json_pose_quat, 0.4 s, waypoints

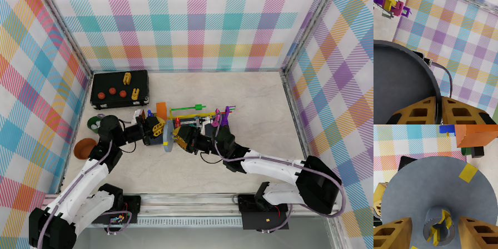R 205 46 238, 36 93 -11, -6 -9 -99, 42. L 230 90 285, 39 -92 -7, 35 7 94, 4. Camera -163 1 960, 50 1 -87, -1 -100 -1
{"right": {"position": [0.205, 0.046, 0.238], "rotation": [0.659, -0.729, 0.145, -0.113], "gripper": 0.042}, "left": {"position": [0.230, 0.090, 0.285], "rotation": [0.682, 0.680, 0.269, 0.015], "gripper": 0.004}}

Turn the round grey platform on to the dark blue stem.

{"right": {"position": [0.192, 0.014, 0.237], "rotation": [0.654, -0.733, 0.149, -0.109], "gripper": 0.043}, "left": {"position": [0.230, 0.090, 0.287], "rotation": [0.682, 0.681, 0.266, 0.014], "gripper": 0.000}}
